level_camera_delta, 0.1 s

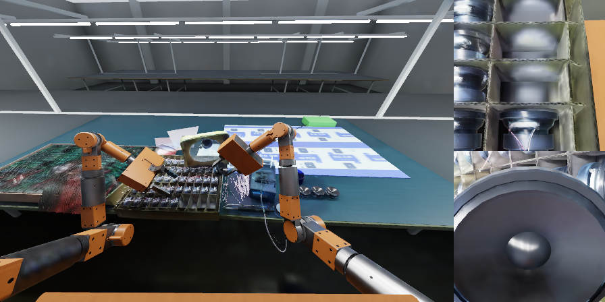R -23 409 473, -65 73 21, 72 68 -12, 59. L -232 442 418, 71 70 -1, -3 1 -100, 88. Base. Camera 612, 0 56 83, 100 0 0

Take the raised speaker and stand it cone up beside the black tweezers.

R578492535503523497459 L500500500500500500501
